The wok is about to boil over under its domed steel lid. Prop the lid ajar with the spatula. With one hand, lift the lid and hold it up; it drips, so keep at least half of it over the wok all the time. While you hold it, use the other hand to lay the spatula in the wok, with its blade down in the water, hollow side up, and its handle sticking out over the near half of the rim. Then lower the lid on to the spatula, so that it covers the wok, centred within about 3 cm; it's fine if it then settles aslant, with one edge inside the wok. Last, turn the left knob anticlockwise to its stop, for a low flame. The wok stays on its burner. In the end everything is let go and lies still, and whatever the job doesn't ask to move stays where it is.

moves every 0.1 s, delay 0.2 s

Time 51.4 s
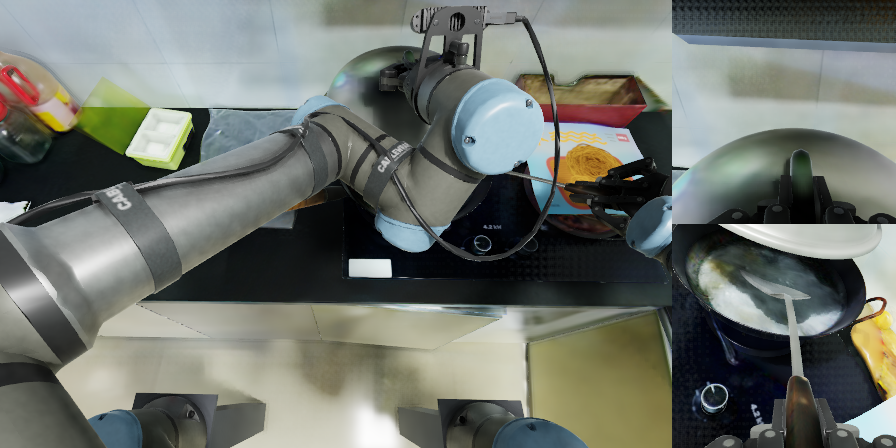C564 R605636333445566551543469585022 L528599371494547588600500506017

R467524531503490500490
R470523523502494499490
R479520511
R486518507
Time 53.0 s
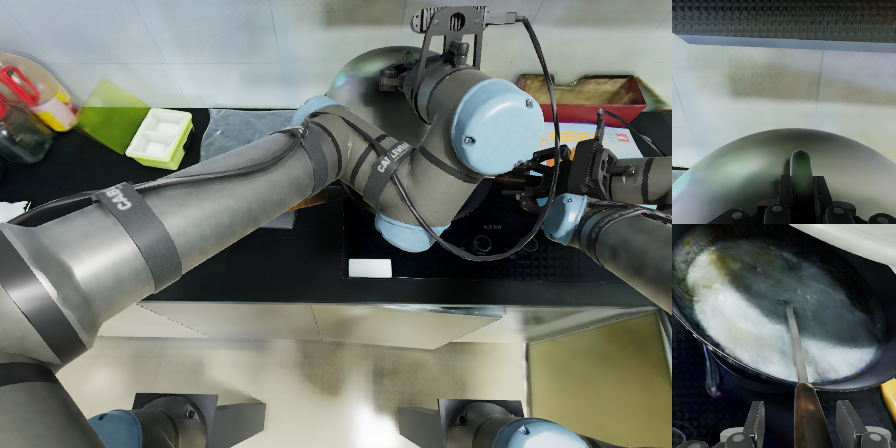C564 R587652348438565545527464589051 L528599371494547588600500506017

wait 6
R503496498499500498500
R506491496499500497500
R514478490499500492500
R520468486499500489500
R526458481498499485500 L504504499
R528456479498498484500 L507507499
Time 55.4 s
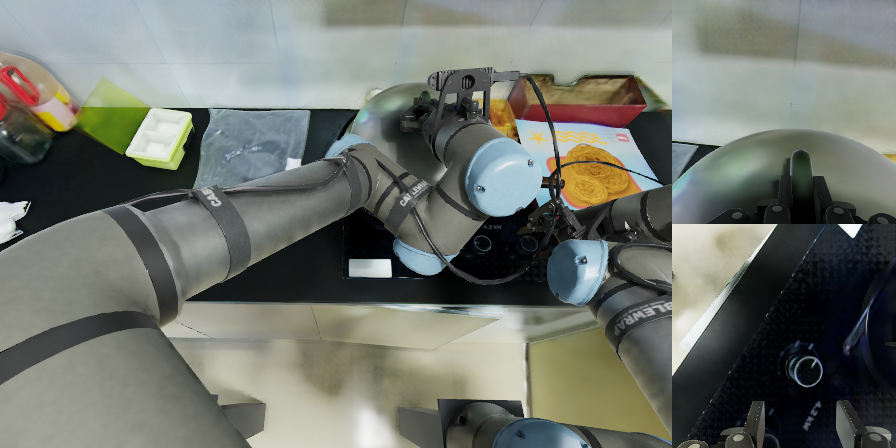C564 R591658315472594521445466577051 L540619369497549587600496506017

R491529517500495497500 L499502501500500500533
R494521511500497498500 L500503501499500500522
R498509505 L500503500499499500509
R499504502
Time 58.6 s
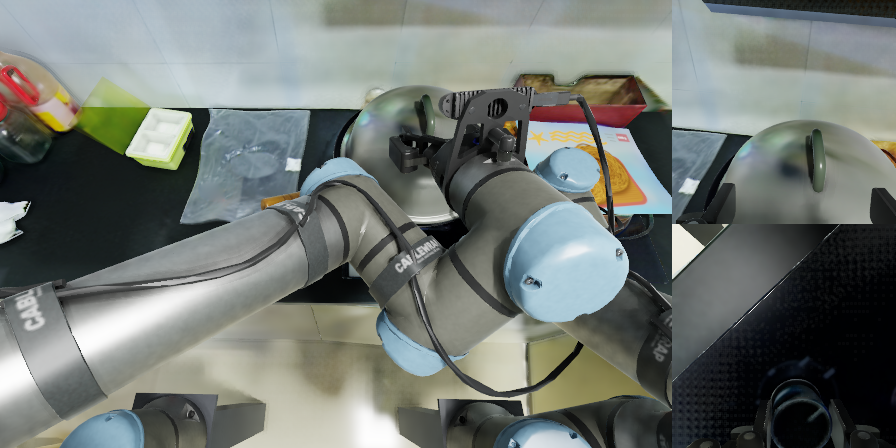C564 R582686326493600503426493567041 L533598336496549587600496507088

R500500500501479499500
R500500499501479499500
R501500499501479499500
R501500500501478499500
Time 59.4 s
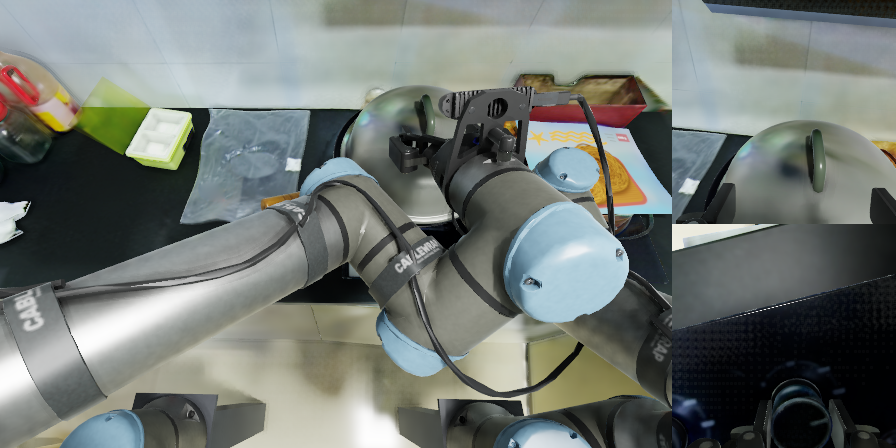C564 R582686326494600502403494522041 L533598336496549587600496507088

R501500499500479499500
R501500500501479499500
R501500500501479500500
R500500500501478500500
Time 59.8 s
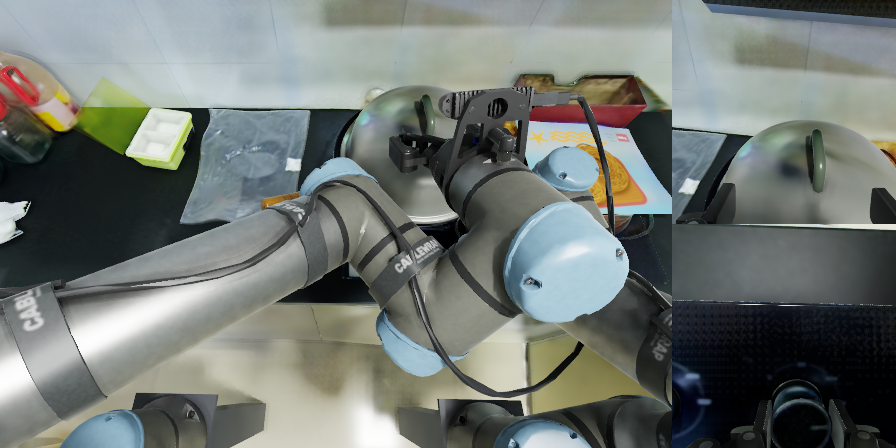C564 R582686325495600501400495498041 L533598336496549587600496507088

R500500500501479499500
R500500500501479499500
R501500500501479499500
R501500500500486500500
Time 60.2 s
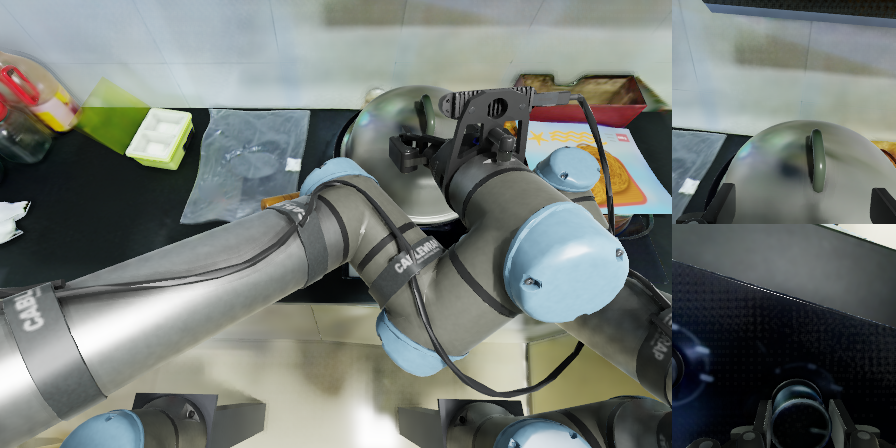C564 R582686325496600501405496469041 L533598336496549587600496507088

R500500500500494500500
hold
hold
hold
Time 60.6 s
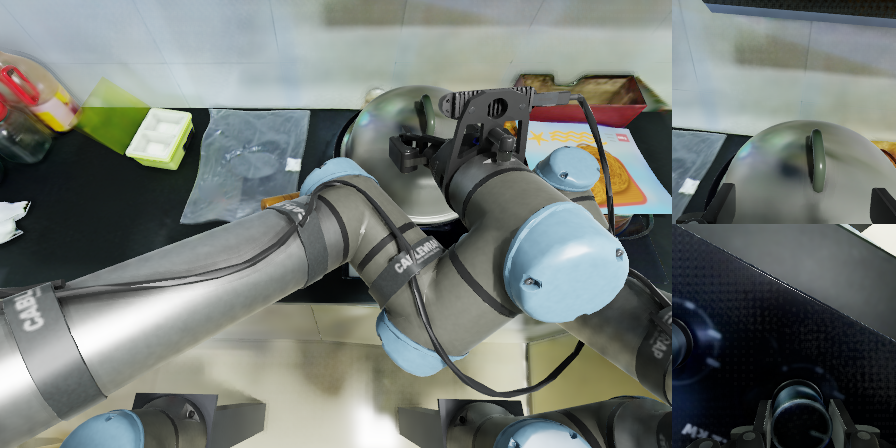C564 R583686325496600500411496455041 L533598336496549587600496507088

R500500500501492499500
R500500500501483499500
R500500500501477499500
R500499500501477500500
R500499500501477500500
R500500500501477500500
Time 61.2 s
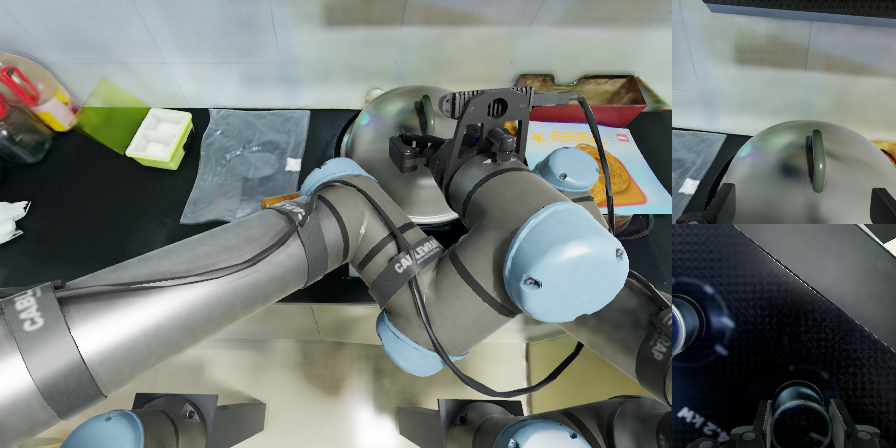C564 R583686325497600501422498438041 L533598336496549587600496507088

R499500500501485500500
R499500500500494500500
hold
hold
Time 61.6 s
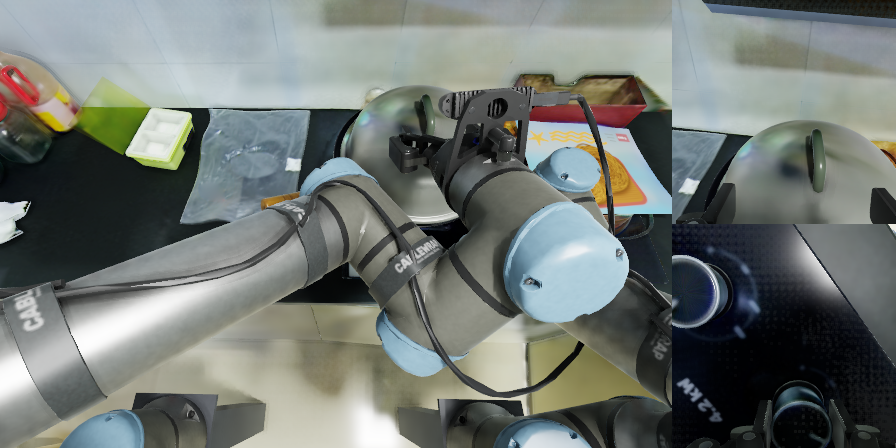C564 R583686325497600501438499421042 L533598336496549587600496507088

hold
hold
R499500500500500500509
R499500500500500500509
R499500500500500500509
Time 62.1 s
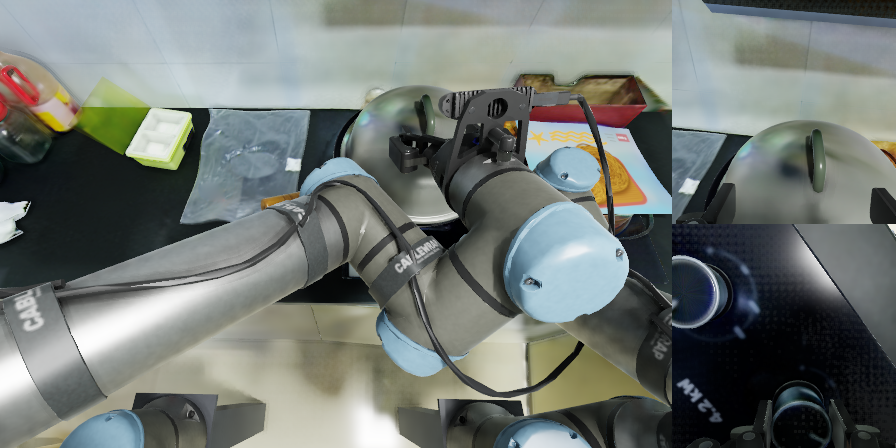C564 R583686325497600501438499422042 L533598336496549587600496507088

hold
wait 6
R500500500500509500500
R500500500500518501500
R500500500499529501500
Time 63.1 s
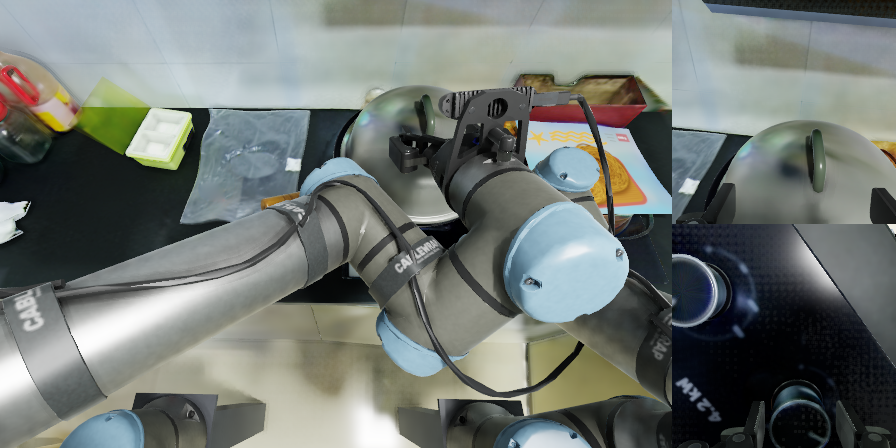C564 R583686325497600501437499422051 L533598336496549587600496507088

R500500500499533501500
R499500500498538501500
R499499501499540501500
R499499501498542502500
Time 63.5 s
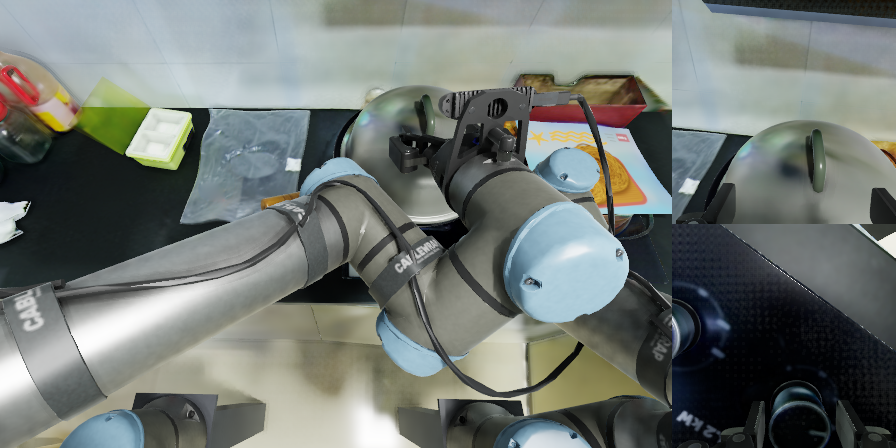C564 R582686325496600501414497449051 L533598336496549587600496507088

R500499501499542502500
R500500501498540502500
R500500501499538501500
R500500501499532501500
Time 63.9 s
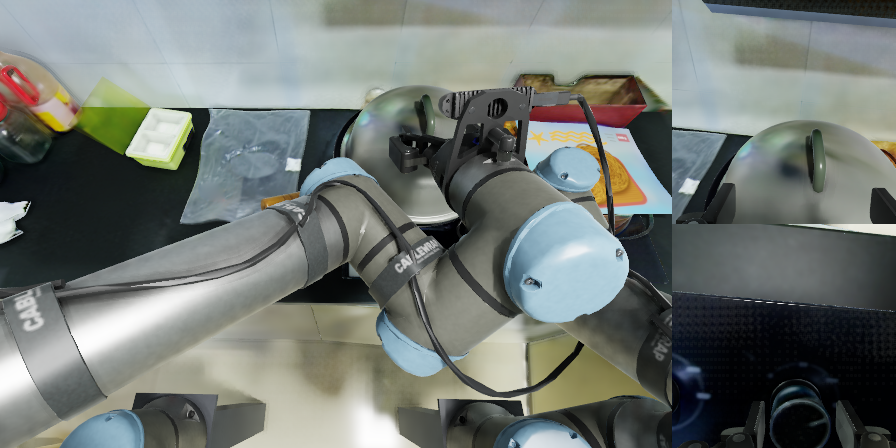C564 R582686325494600501400494498051 L533598336496549587600496507088

R500500501499528501500
R500500501499515500500
R500500500500506500500
hold
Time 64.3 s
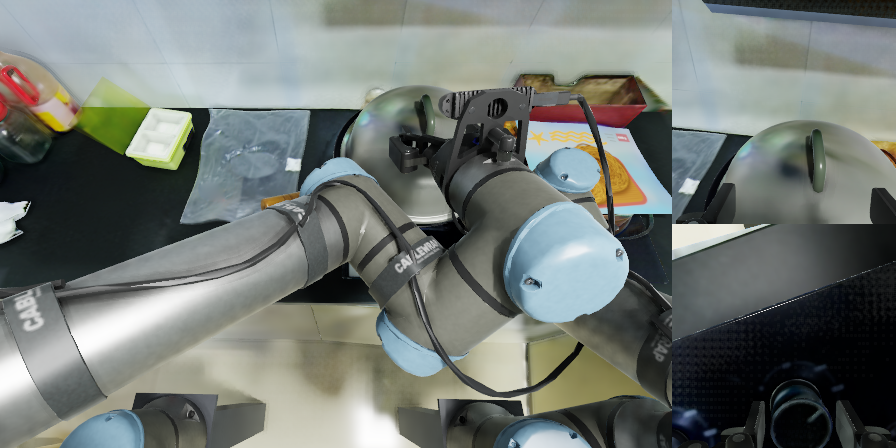C564 R582686325494600502407493537051 L533598336496549587600496507088

hold
hold
hold
R500500501500499500489
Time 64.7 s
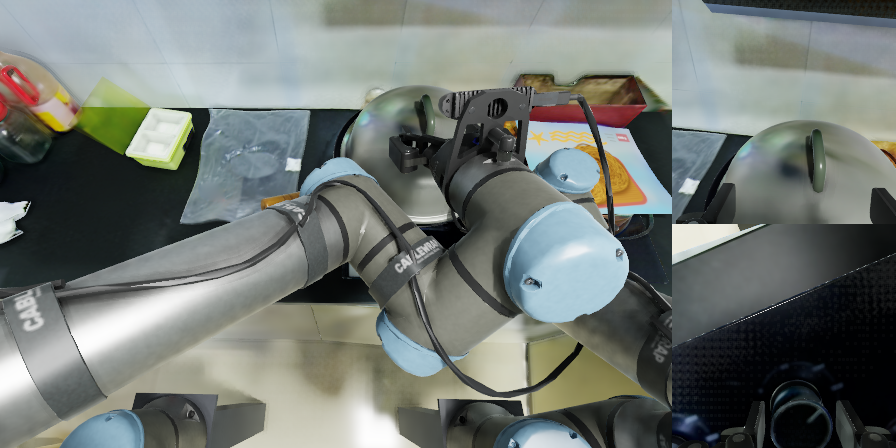C564 R582686325494600502408494539051 L533598336496549587600496507088

R500500501500498500489
R500500501500497500490
R500500500500496500500
R500500500500489500500
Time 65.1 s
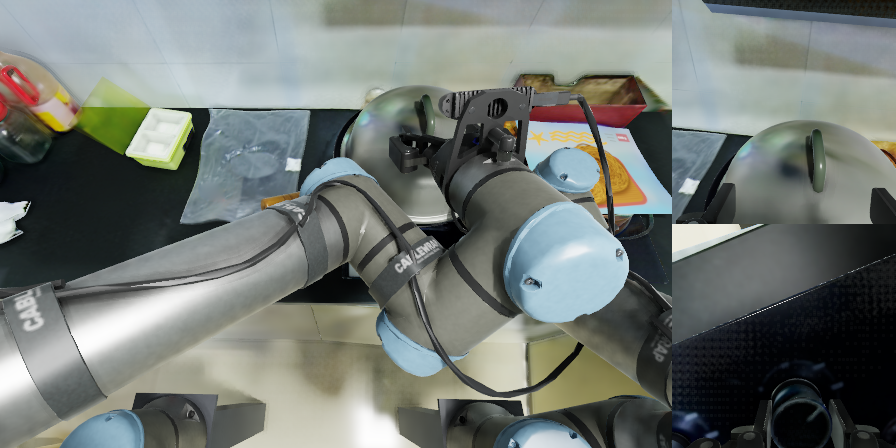C564 R582686326494600502407494537041 L533598336496549587600496507088

R500500500500482499500
R500500499501478499500
R501500499501478499500
R501500499501478499500
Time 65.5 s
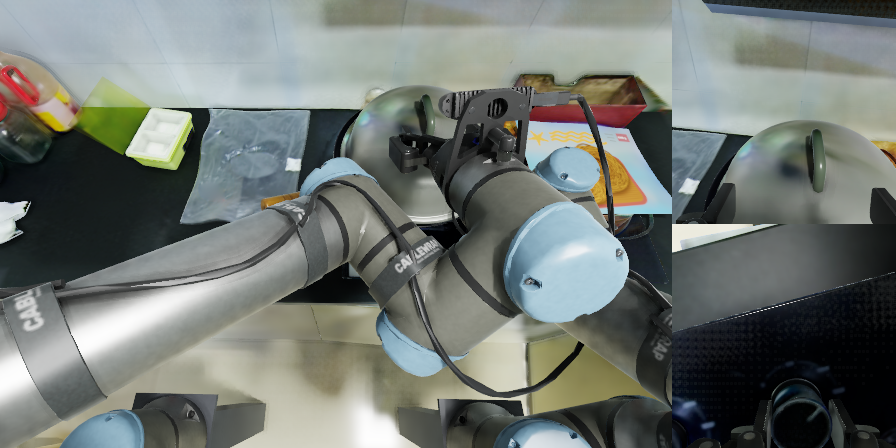C564 R582686326494600501403494523041 L533598336496549587600496507088

R501500499500478499500
R500500500500500500500
R500500500500500500500
R495500503500512501500
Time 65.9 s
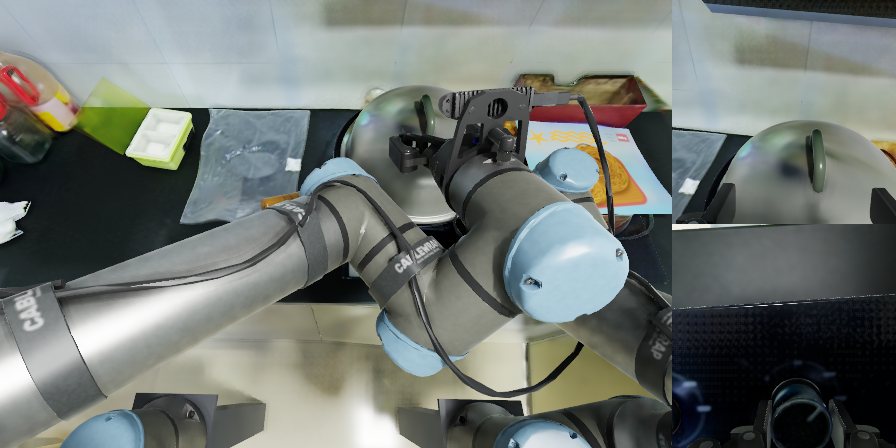C564 R582687326495600502400495507041 L533598336496549587600496507088

R495500503
R496499502
R491500505
R492499502
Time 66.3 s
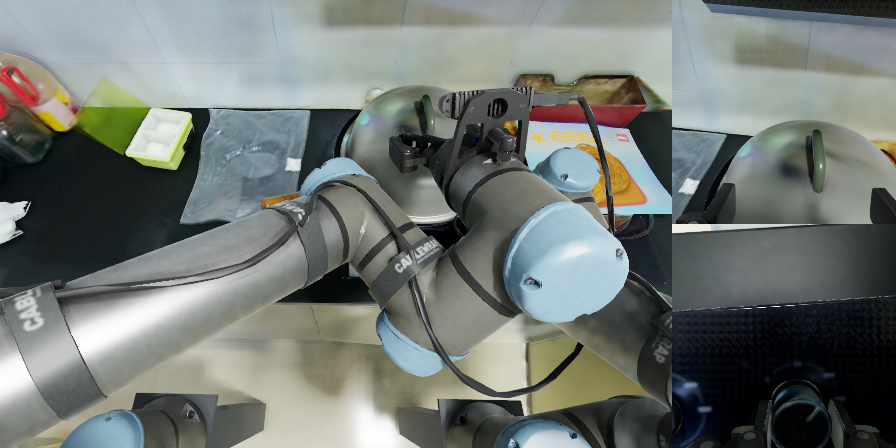C564 R582686326495600501400495507041 L533598336496549587600496507088

R487499505
R483499507
R484498507
R479498509
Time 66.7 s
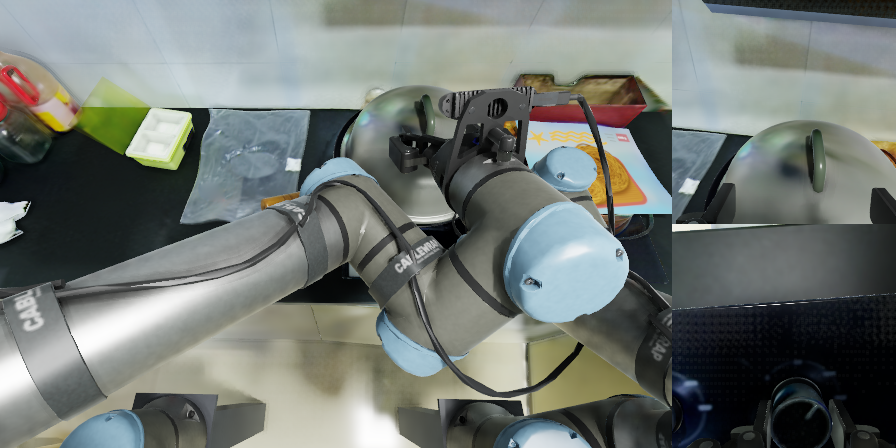C564 R582686326496600501400496508041 L533598336496549587600496507088

R474497512
R473496510
R475495509
R473493513502498502500
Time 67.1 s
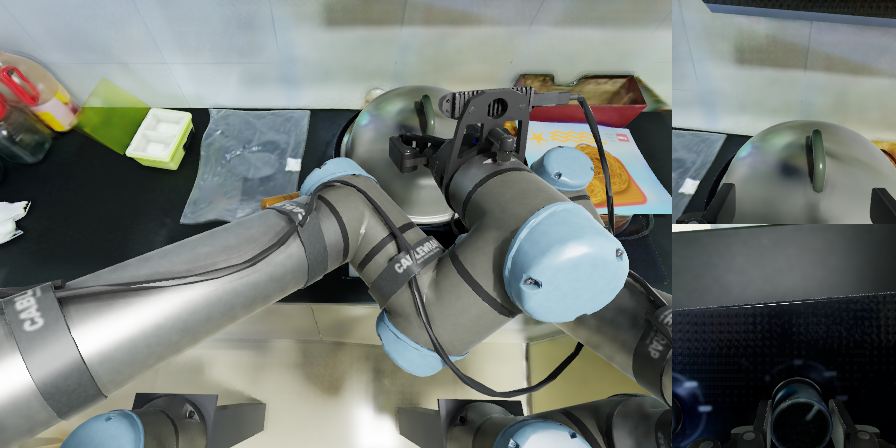C564 R582687325496600500400496509042 L533598336496549587600496507088

R473493513502498502500
R474494513502498503500
R473492516503497502509
R473492516503497502510
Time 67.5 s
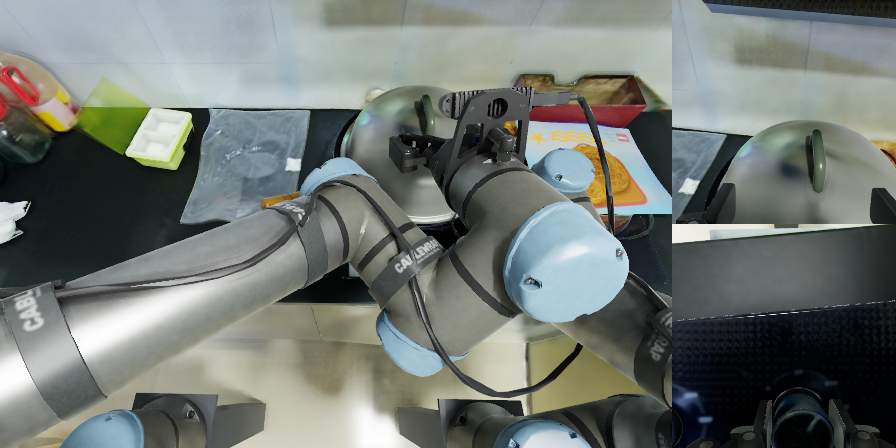C564 R582687324496600499401496510041 L533598336496549587600496507088

R474492515503497503509
R500500500500500500500
R500500500500500500500
R508500498500501500493
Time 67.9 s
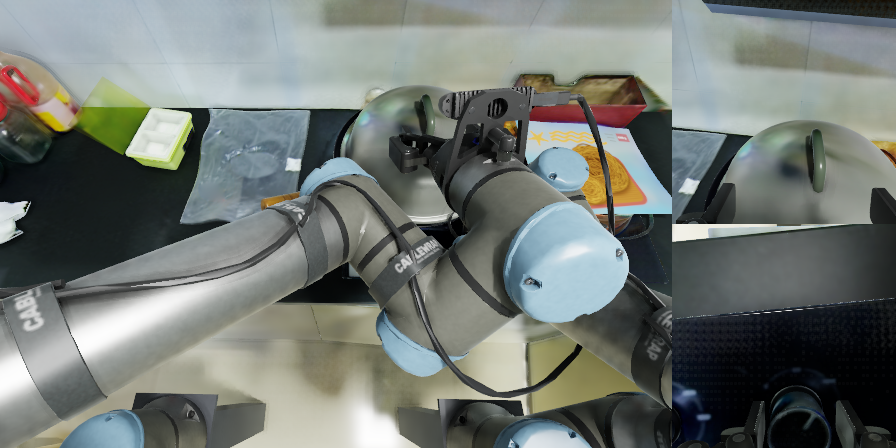C564 R581687325498600499400498510054 L533598336496549587600496507088

R503500498
hold
hold
hold
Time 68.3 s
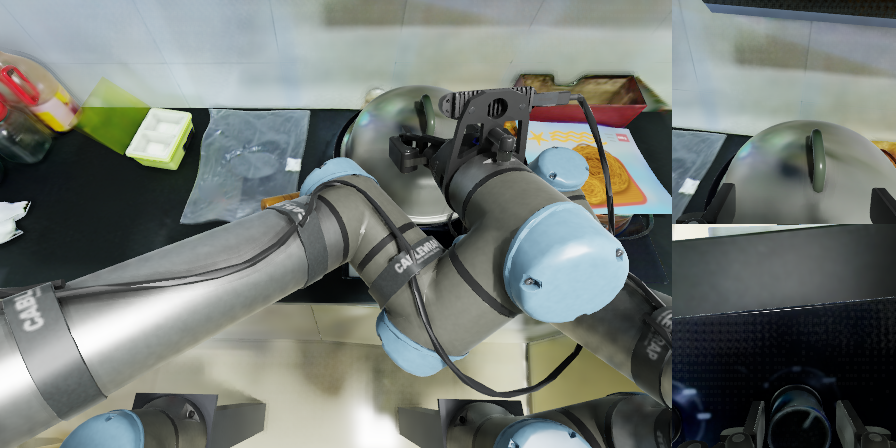C564 R582687325498600499401498510051 L533598336496549587600496507088

R500499500
R499498502
R499497502
R499497503
R499498502
R499499502
hold
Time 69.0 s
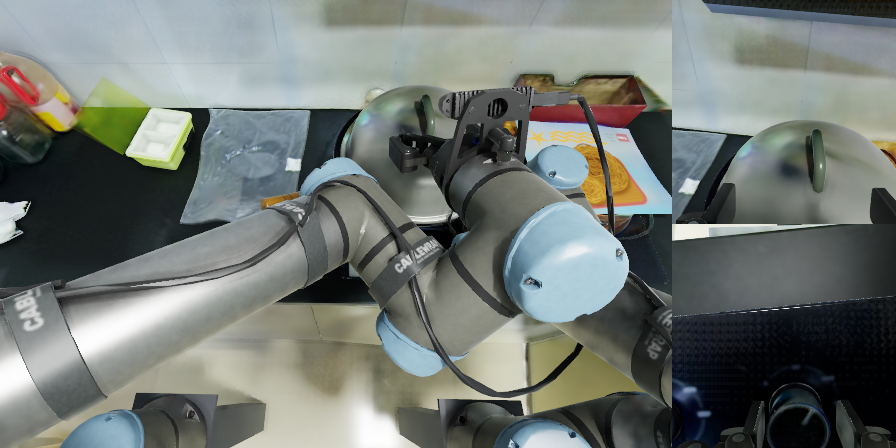C564 R582687325498600499401498510051 L533598336496549587600496507088

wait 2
R500500500500499500494
R500500500500498500494
R500500500500496500494
R499500500500495501500
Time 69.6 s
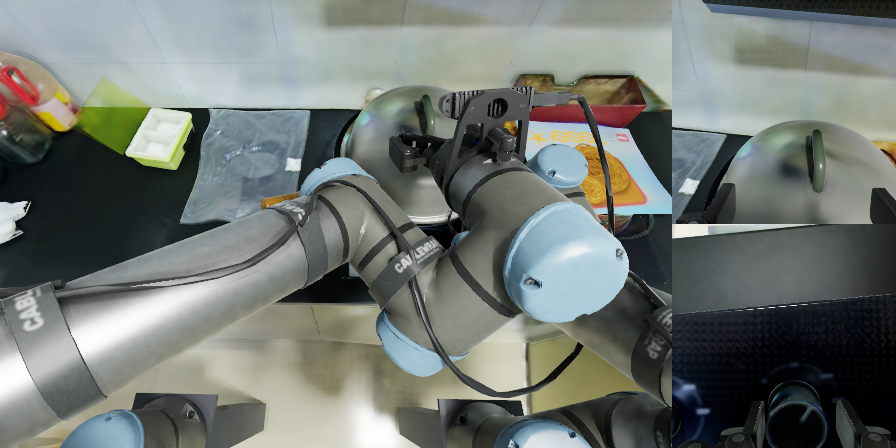C564 R582687325498600499400498509048 L533598336496549587600496507088

R499500500500489501500
R499500500500484500500
R500500500500480500500
R500500500500480500500
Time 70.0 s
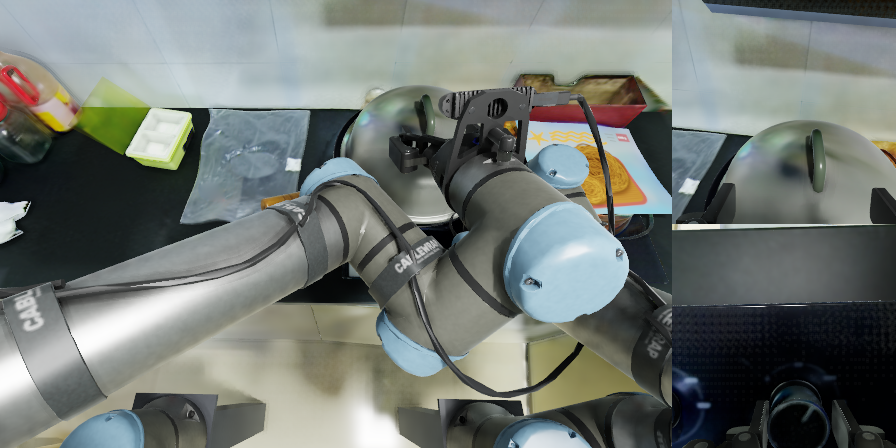C564 R582687325498600499400498500045 L533598336496549587600496507088

R500500500500479500500
R500500500500480500500
R499500500500487500500
R499500500500494500500
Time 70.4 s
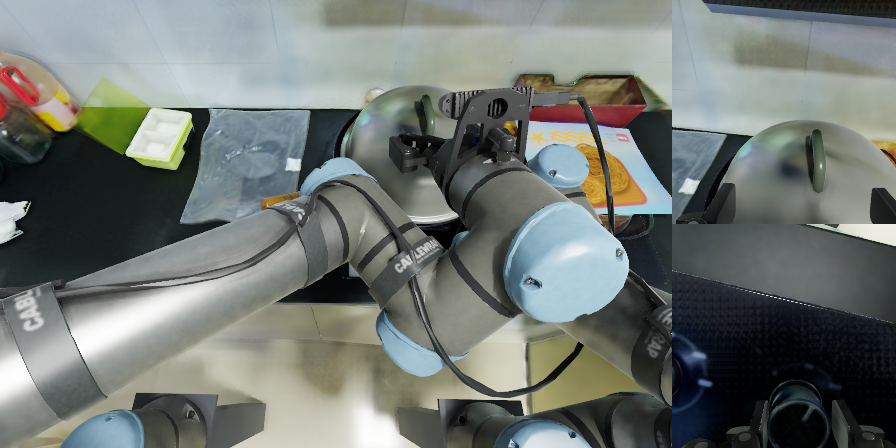C564 R582687325499600499403499475045 L533598336496549587600496507088

hold
hold
R499499500500497500500
R499499500500495500500
R499499500500493500500
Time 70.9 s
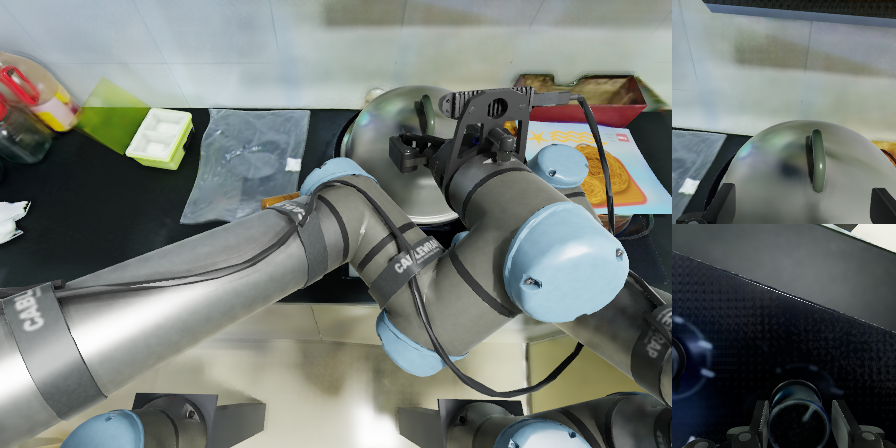C564 R582687325499600498406499467045 L533598336496549587600496507088

R499499501500493501500
R499499501501495501500
hold
hold
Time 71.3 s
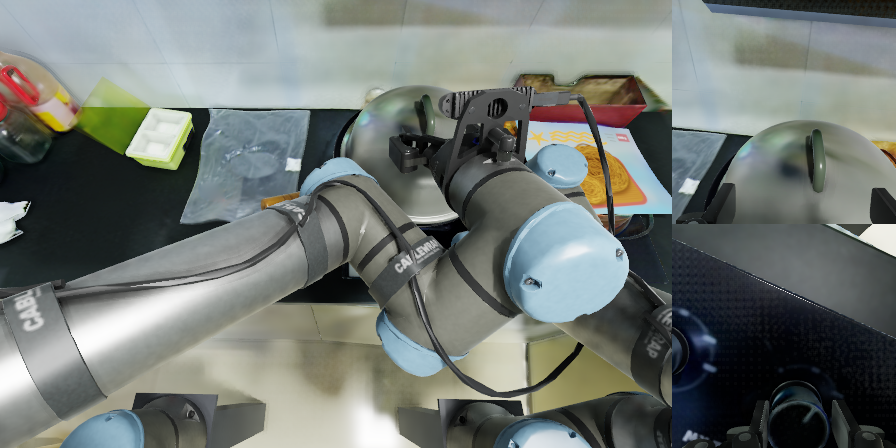C564 R582687325500600498408499460045 L533598336496549587600496507088

hold
hold
R500500500500500500510
R500500500500500500510
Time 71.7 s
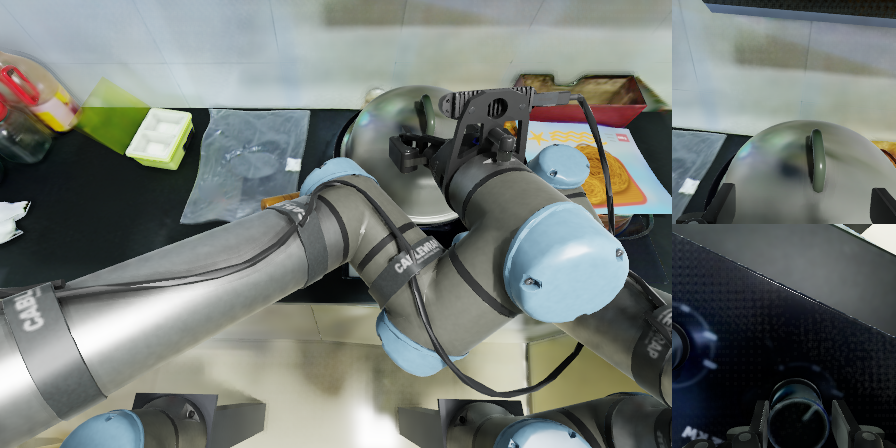C564 R582687326499600499409499459045 L533598336496549587600496507088

R500500500500500500509
hold
hold
hold
